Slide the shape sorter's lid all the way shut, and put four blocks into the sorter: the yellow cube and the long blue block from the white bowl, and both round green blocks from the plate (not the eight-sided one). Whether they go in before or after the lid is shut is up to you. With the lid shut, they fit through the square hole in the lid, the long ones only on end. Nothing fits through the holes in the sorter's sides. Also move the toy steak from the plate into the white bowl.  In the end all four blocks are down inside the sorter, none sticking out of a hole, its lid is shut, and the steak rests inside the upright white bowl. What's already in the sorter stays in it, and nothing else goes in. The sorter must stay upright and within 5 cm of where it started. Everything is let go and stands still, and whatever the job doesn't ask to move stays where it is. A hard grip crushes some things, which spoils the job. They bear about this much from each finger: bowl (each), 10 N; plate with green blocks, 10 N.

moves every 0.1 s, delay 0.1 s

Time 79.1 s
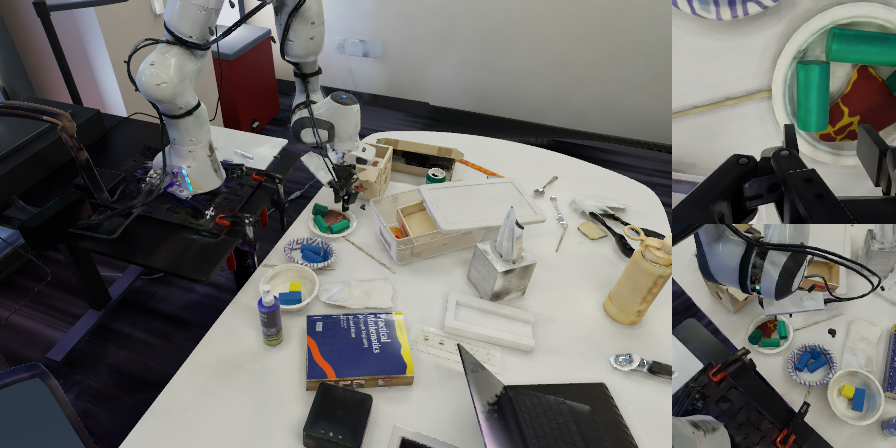C541 R503722523499600501450498586041e458557521

R507512497499497499500
R507511497499497499500
R506511497499497498500
R506509497499498498500
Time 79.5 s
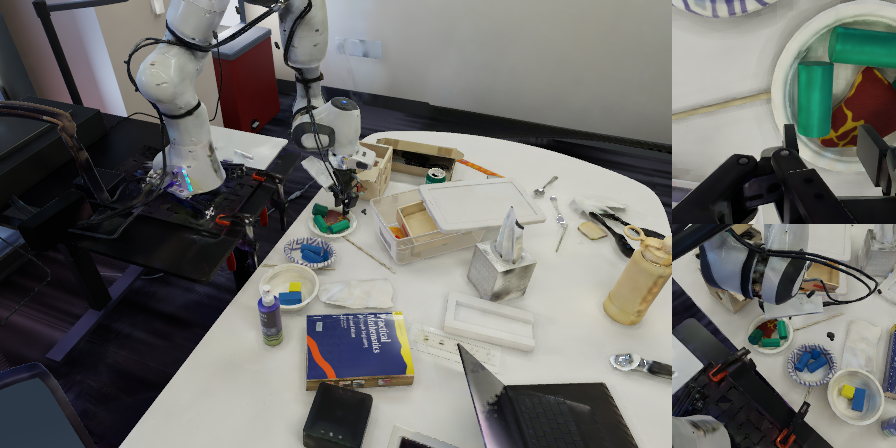C541 R504726524499600501449498586041e460560521

R505506497499498499500
R506504497
R506502497
R506501497
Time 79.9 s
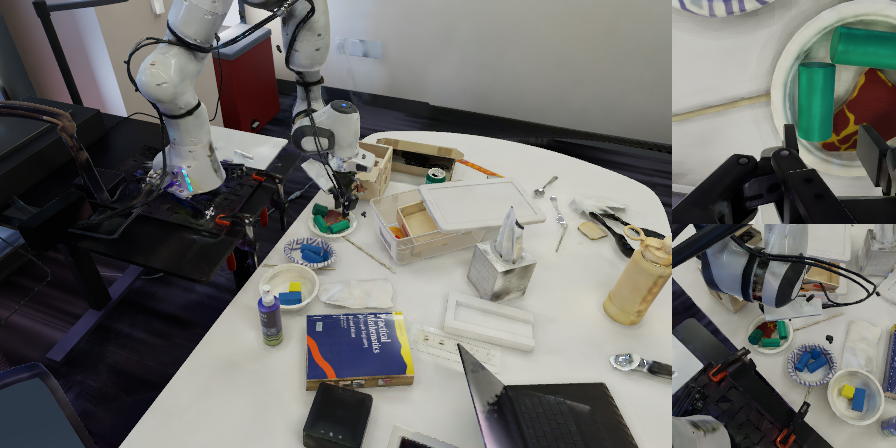C541 R504728524499600501449498586041e462561521

R505500497
R504500497
R503500498
hold
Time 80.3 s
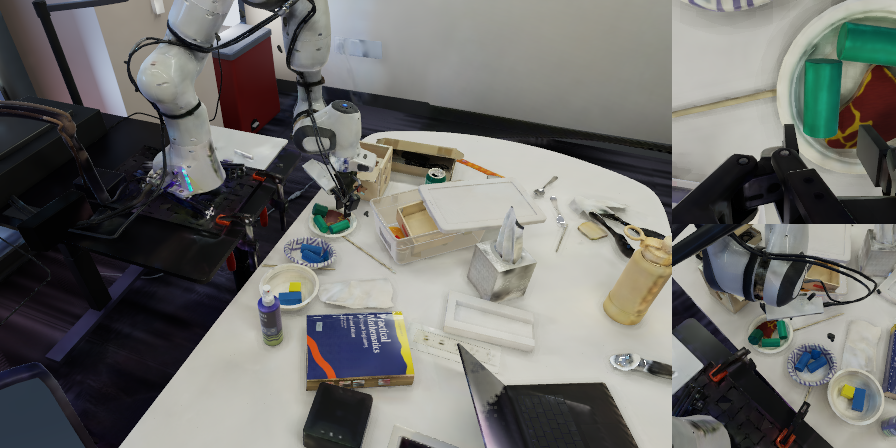C541 R505728523499600501448499585041e462562522

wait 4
R496502501
R491503502
R490504503
R489505503
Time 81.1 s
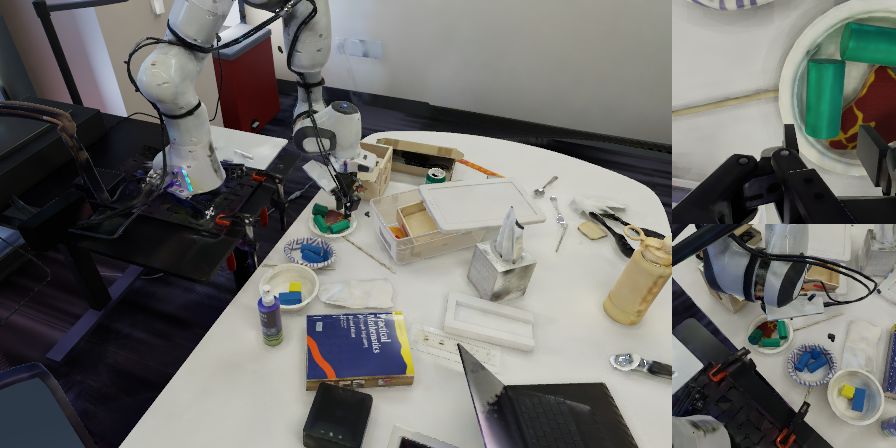C541 R505728523500600500447500585041e463562522

R491514502
R493524501
R495529501
R498532501
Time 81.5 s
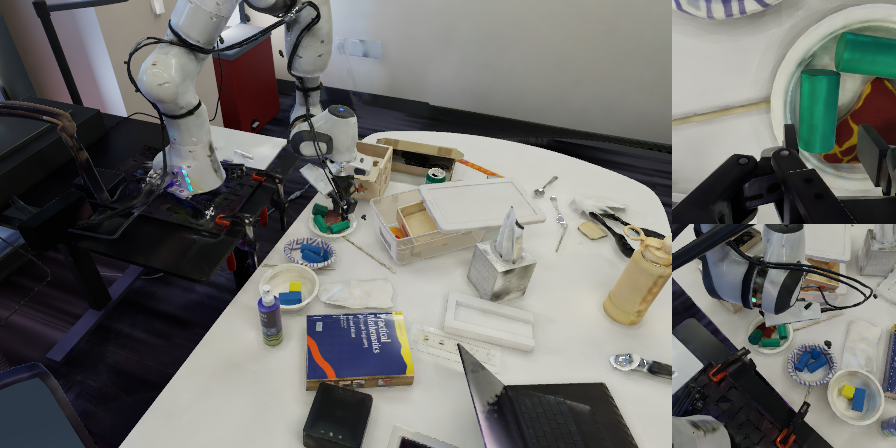C541 R502732524500600500447500585041e465565523

R501528501
R502523501
R503514501
R503507500
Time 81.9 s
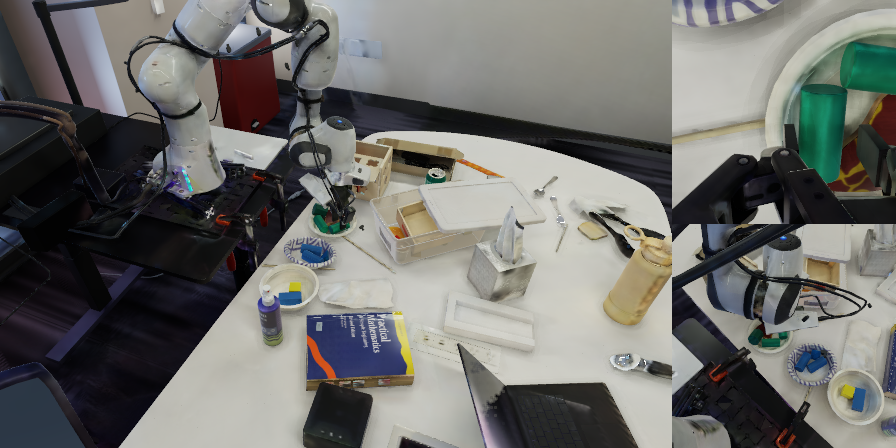C541 R501740524499600500446499584041e470572523

R502502500
hold
hold
hold
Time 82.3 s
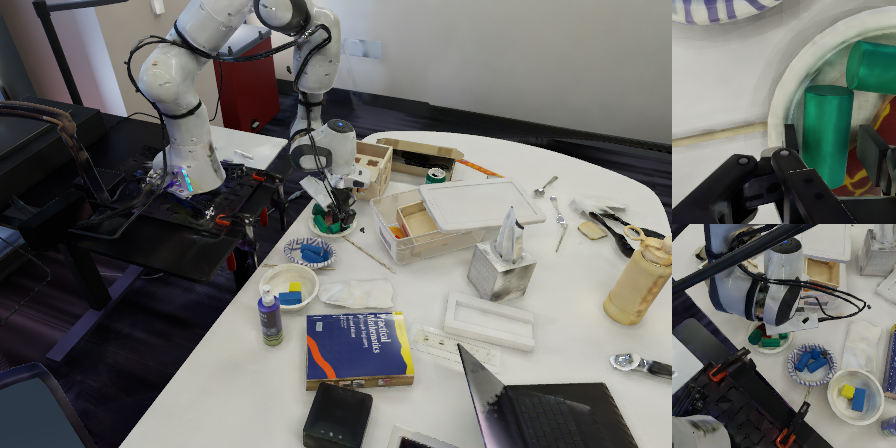C541 R502741523499600500446499584041e471574523

R500499501500501499460
R500499501500501500460
R499500501500501500461
R499500501500501500470
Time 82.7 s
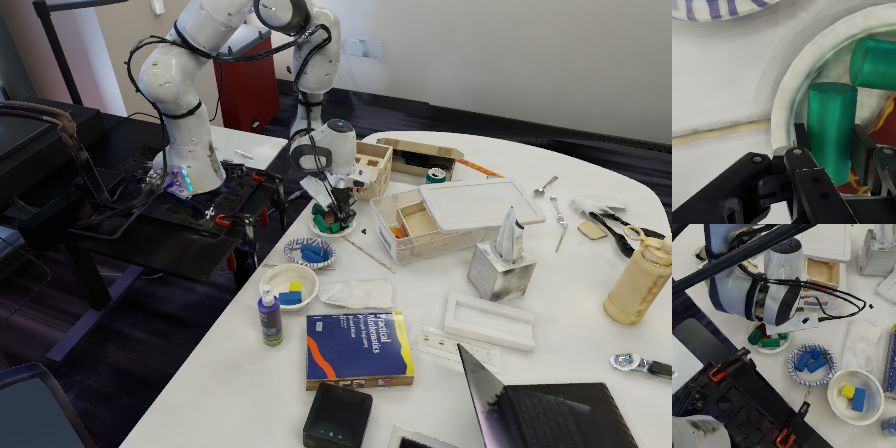C541 R502741523500600500446500584029e471574523

R499500501500501500471
R499500501500501500471
hold
hold
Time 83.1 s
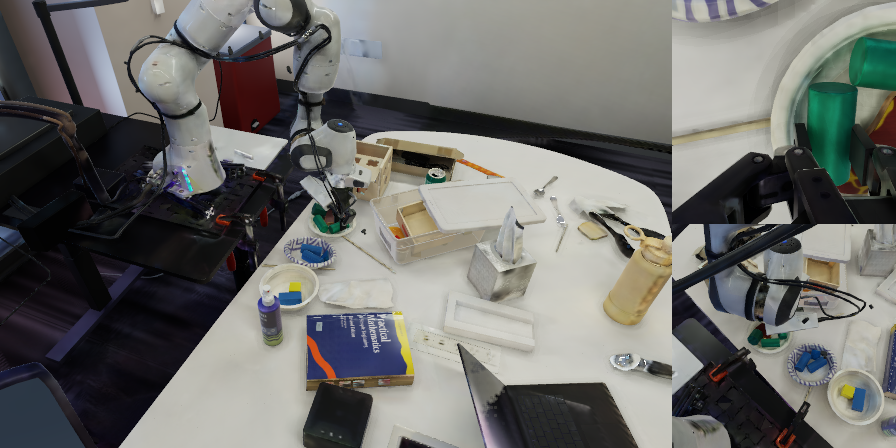C541 R502741524500600500447500585029e471574523

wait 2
R499492500
R499485500
R499471500
R499458500
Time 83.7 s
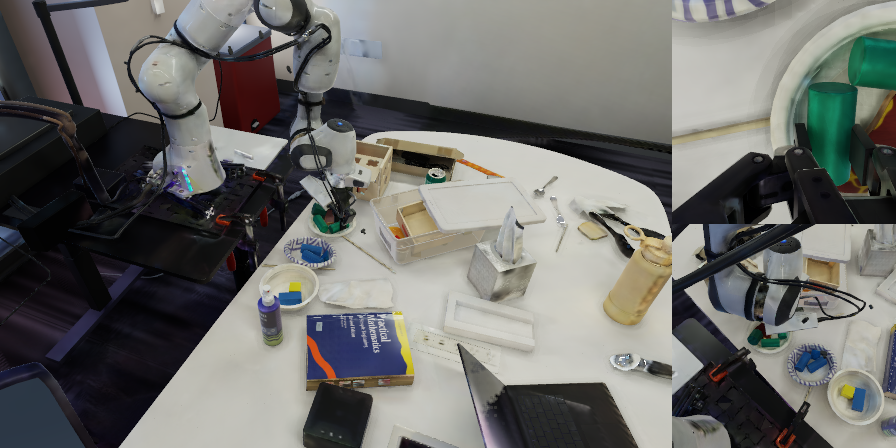C541 R502741524500600500447500585029e471574523

R500439505500506501490
R501425509500511502490
R506419522500517502490
R509418532500520501490
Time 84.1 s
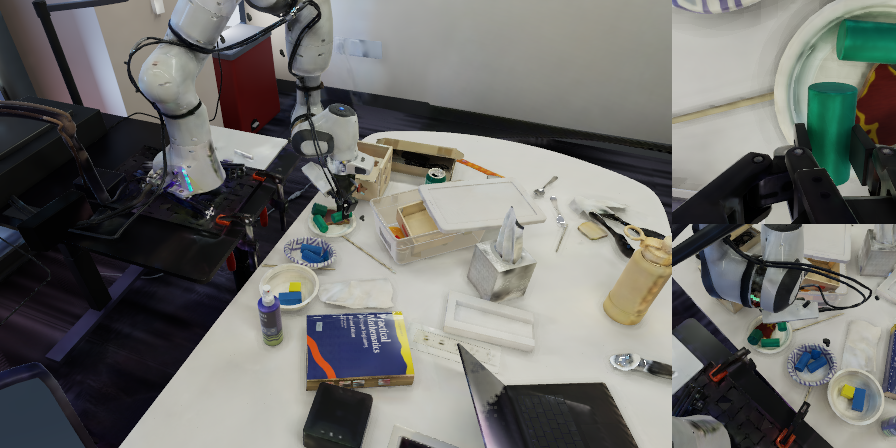C541 R505728525501600500453501588029e463563524

R509432538500520501490
R508447539501518502490
R508461536501518502490
R510470532500518502490
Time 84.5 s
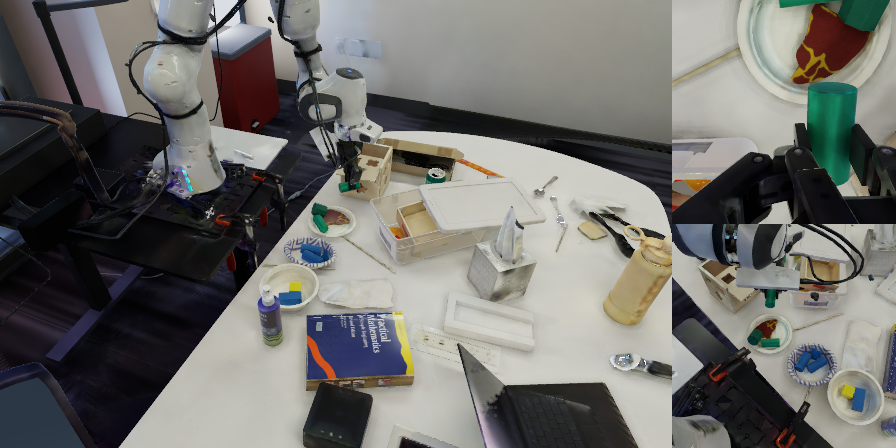C541 R510710536502600500471501596029e450550531

R515475531500518502490
R518478533500517502490
R521481534500517502490
R521482535500517502490
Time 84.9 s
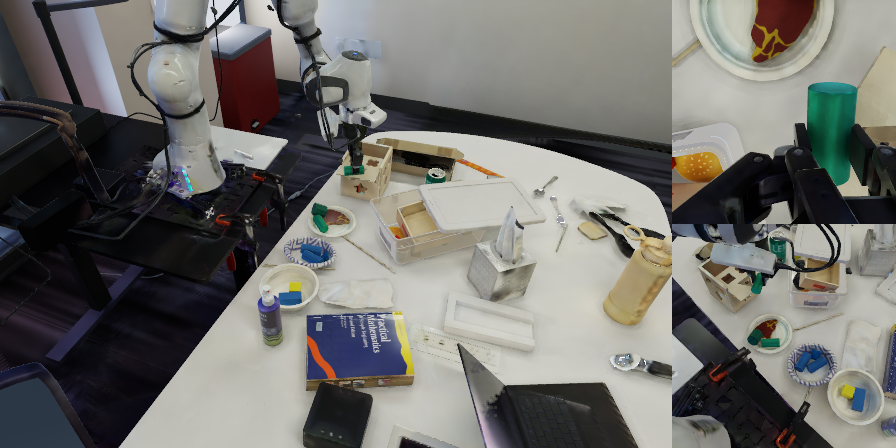C541 R514704547502600500489500599029e445548536

R522485536500518502490
R523488536500518502490
R524492537500517502490
R524496537500516503490
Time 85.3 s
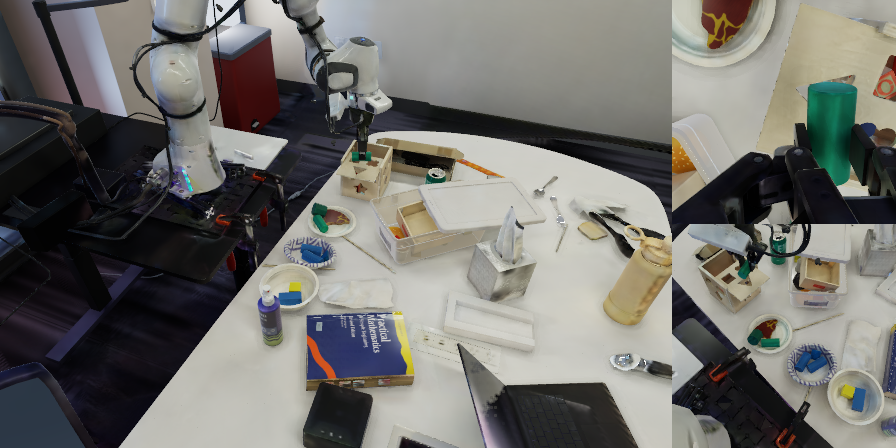C541 R520699559502600500507500600029e445548541

R525500537500515503490
R526502537500515503490
R520503525500510503490
R518505522500509503490
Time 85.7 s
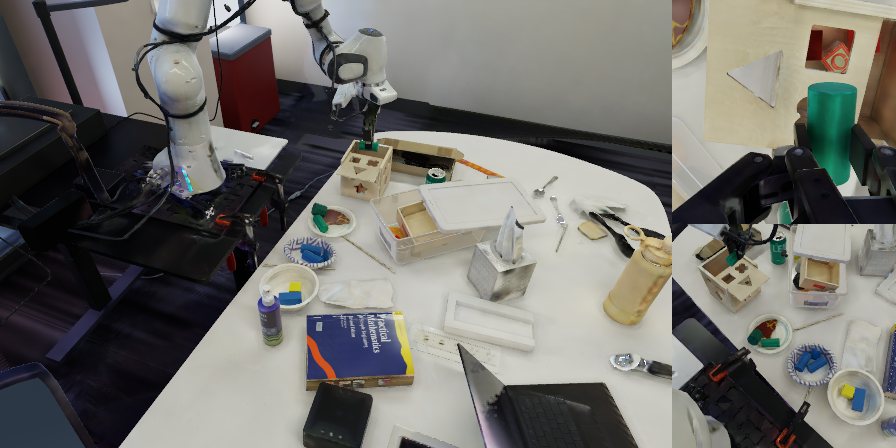C541 R526698571502600500522499598029e447550546

R517505519500508503490
R517504519500508503490
R513503515500505503490
R511505513499504503490
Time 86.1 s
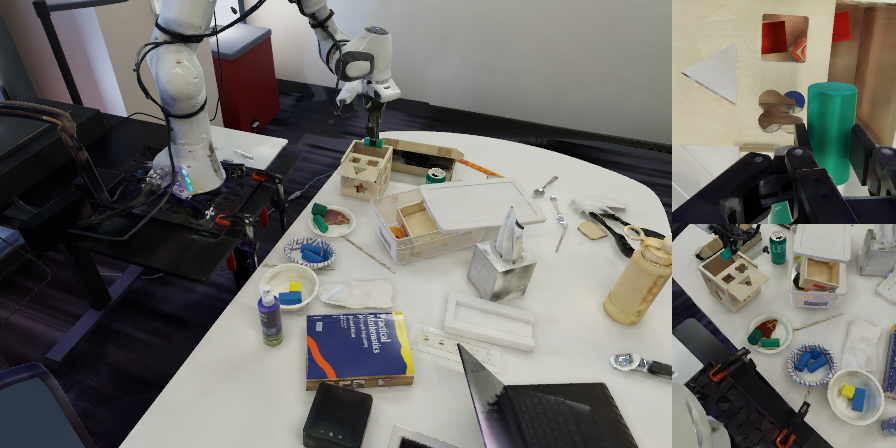C541 R530699578502600500529499596029e449553549

R510506510499503502490
R509506509499502502490
R508506508
R508505507500501503490
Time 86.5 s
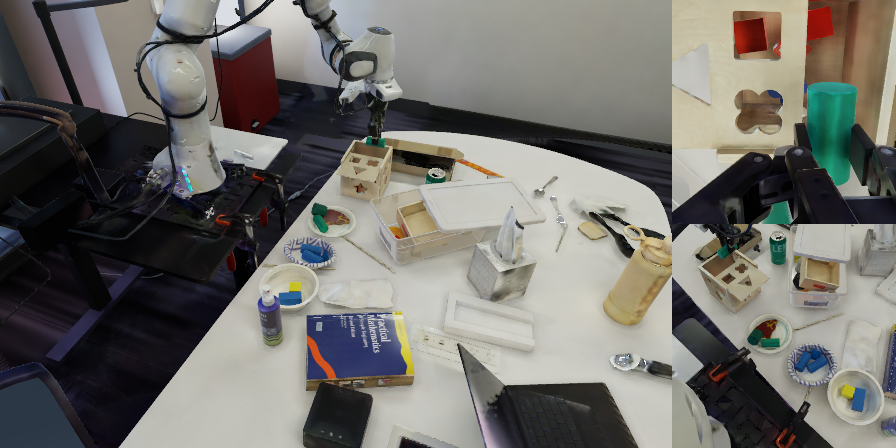C541 R532701582502600500532499595029e451556552

R508505506500502503490
R508504506500502503490
R507504506
R505502505
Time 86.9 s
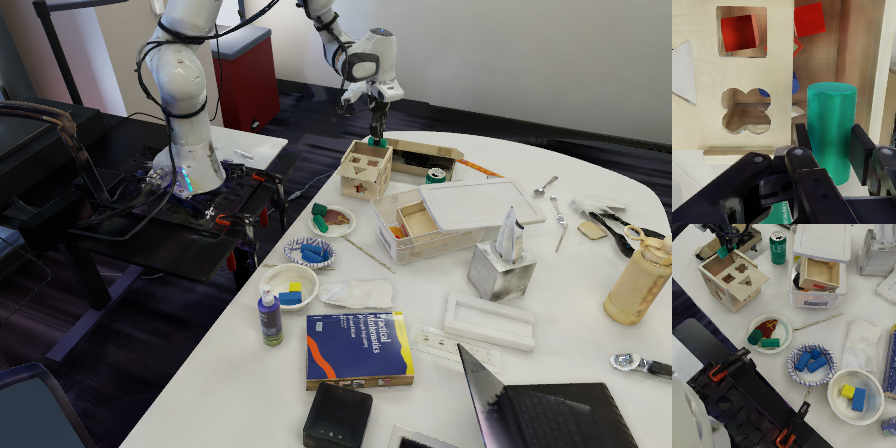C541 R534703583502600500533499594029e453558553

R503501503
R502500501
hold
hold
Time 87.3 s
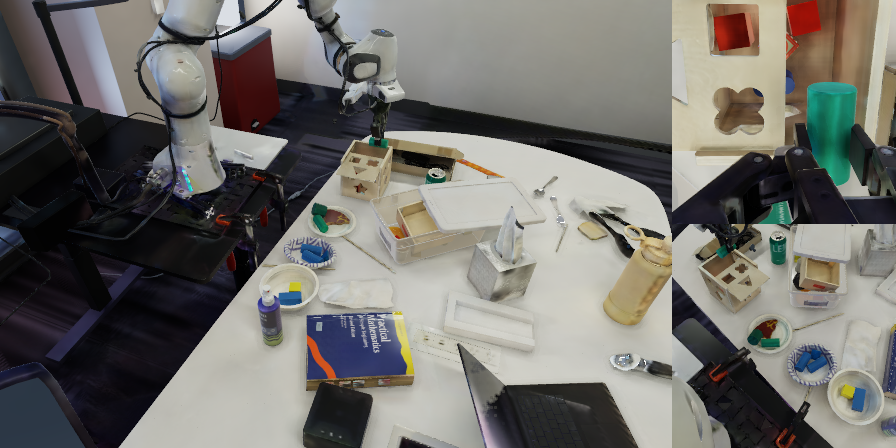C541 R534703584502600500533500594029e454558554

hold
R502499500
hold
hold
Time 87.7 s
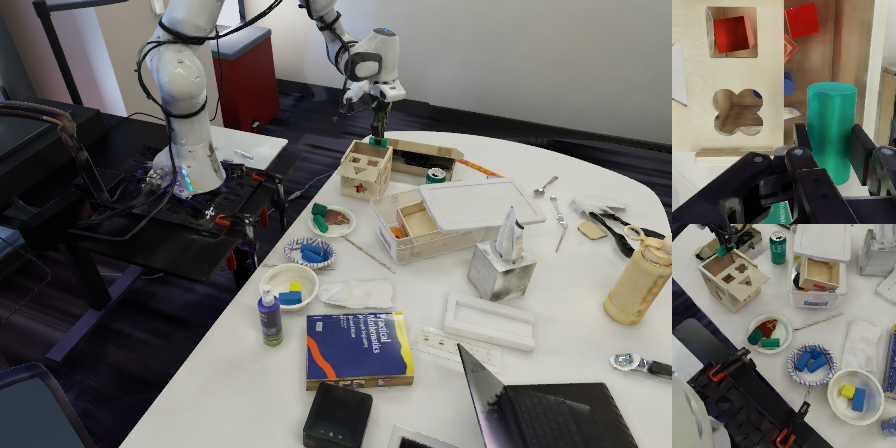C541 R534703585500600500534500594029e454559554

hold
hold
hold
hold
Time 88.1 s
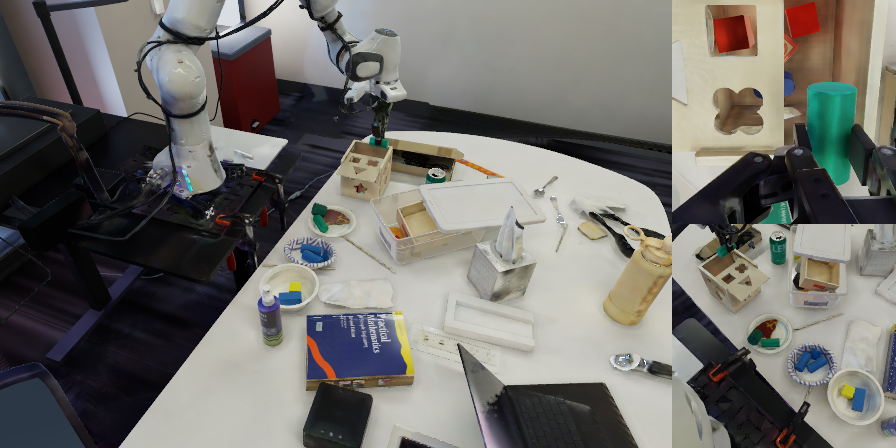C541 R535703584499600500534501594029e454559554

hold
hold
hold
hold
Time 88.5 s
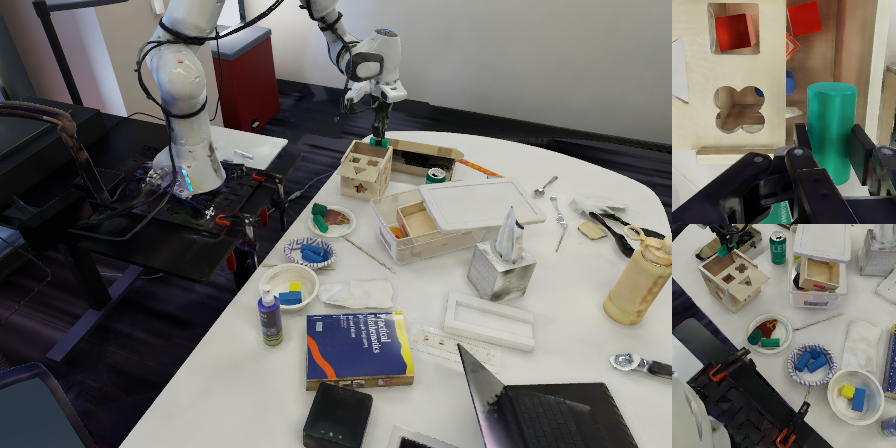C541 R535703584499600500534501594029e454559554

R496512502
R493525503
R494531502
R497532502
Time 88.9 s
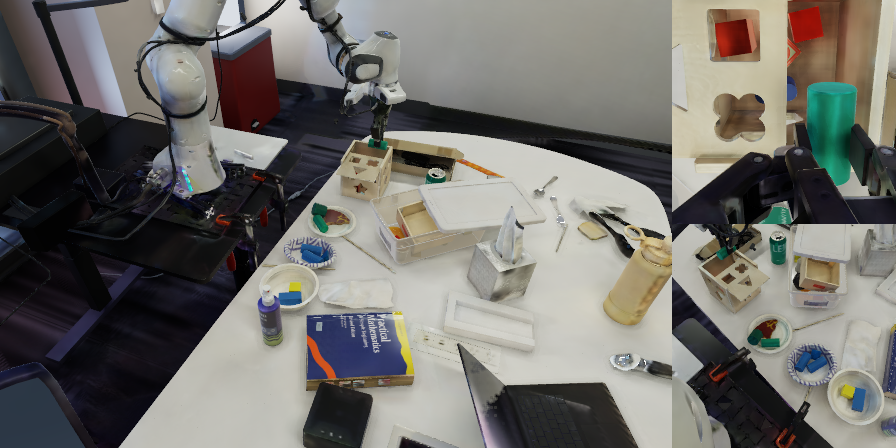C541 R533706584498600499533501594028e455560554

R500522501
R503512501
R505504502501500498514
R505500502501500497508
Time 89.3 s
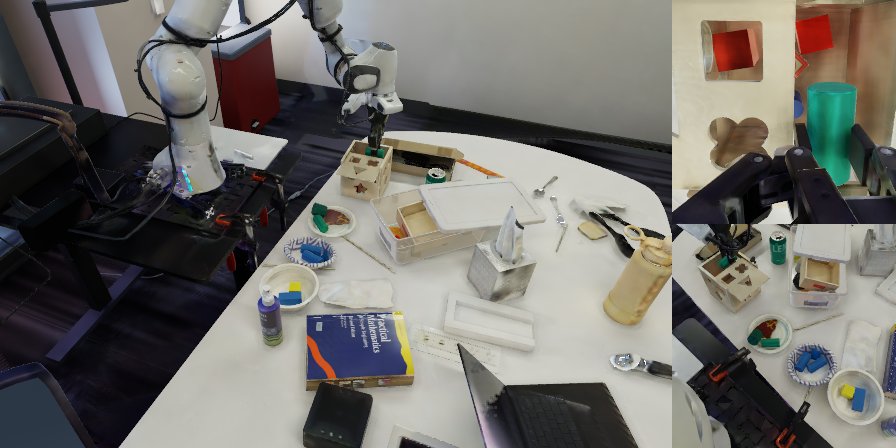C541 R532713584498600499533502594028e458564556

R504500502501500498508
R502501501
hold
hold
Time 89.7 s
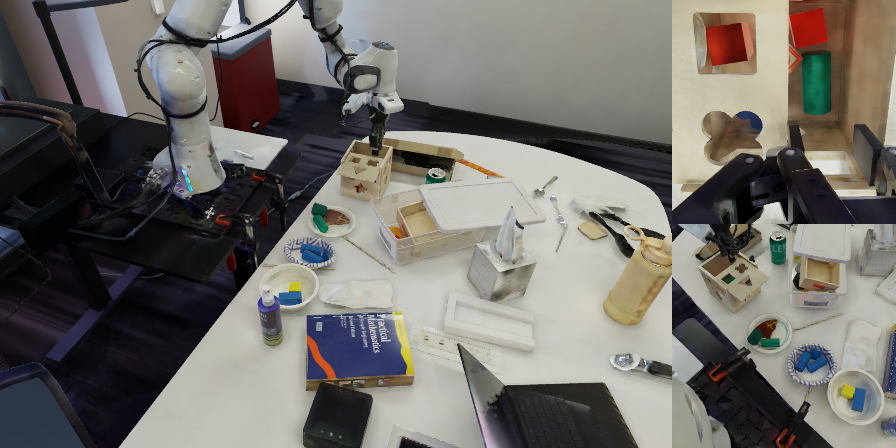C541 R533713585499600500533500594036e458564556

hold
hold
hold
hold
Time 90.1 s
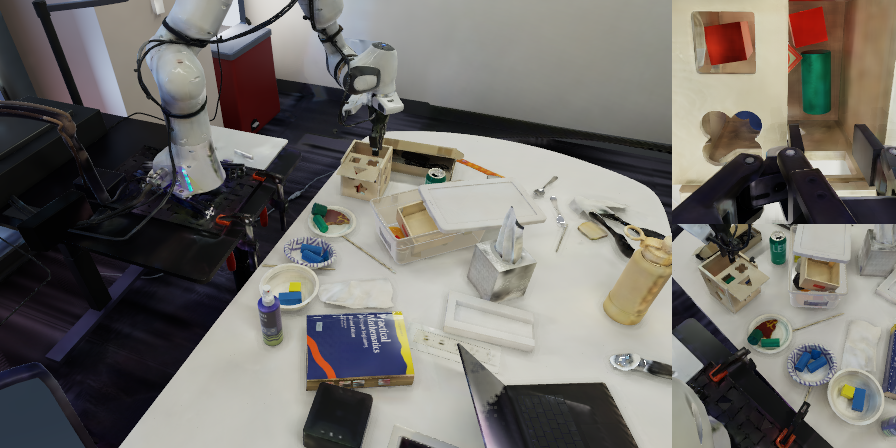C541 R533713585499600500533500594036e458564556

hold
R499490500
R499481500
R491474490500503500500
R483468479500506500500
R472471468499509501500
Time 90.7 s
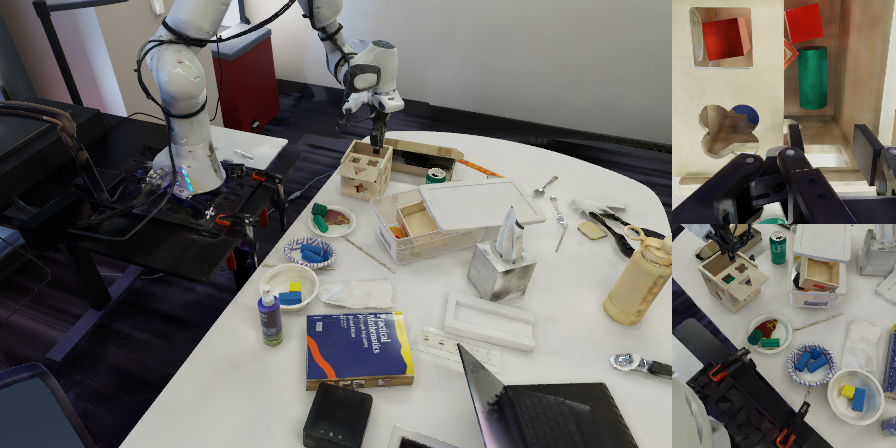C541 R534711584500600501534499594036e457562555

R465474460499511501500
R461479458499514501500
R460483459499515500500
R460486459500516500508
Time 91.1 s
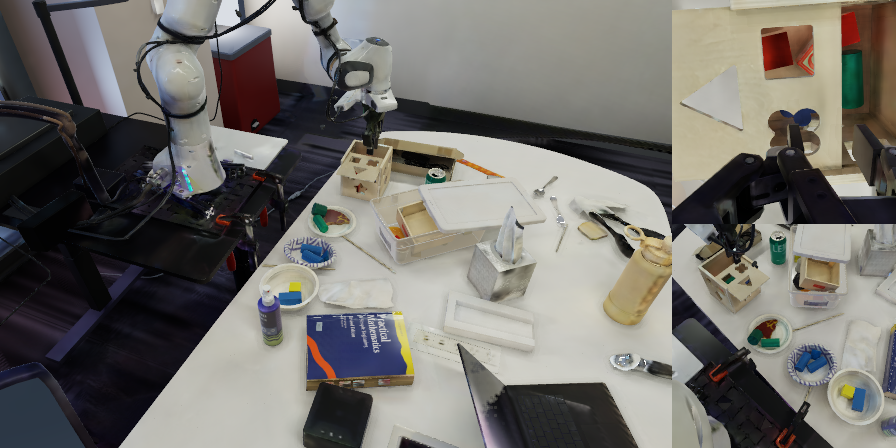C541 R527706574499600500542500591036e452556551

R461488460500517499508
R462490460500518499506
R462491461500519500500
R462492462500519500500
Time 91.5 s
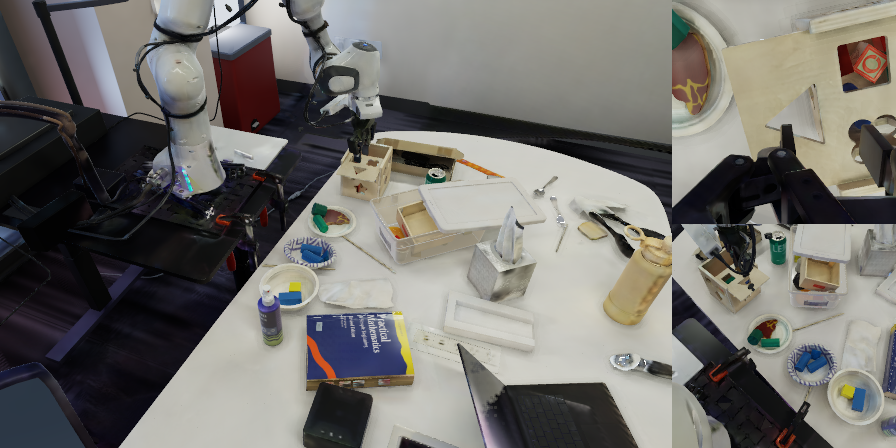C541 R518705562500600500555500584045e447551546

R463494462500519500500
R463496462500519499500
R464498463500519499500
R464501464500519499500
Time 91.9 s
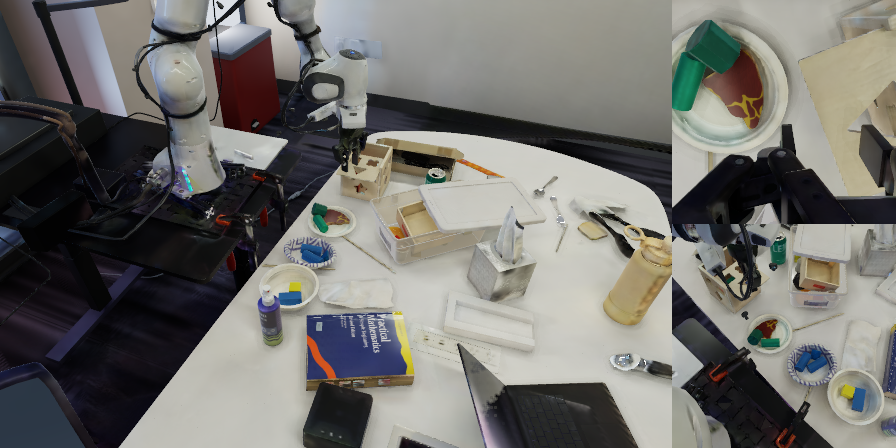C541 R509706550499600500568501573045e444548543

R465503465500519500500
R467506465500518500500
R468509466500517500500
R470514469501516499500
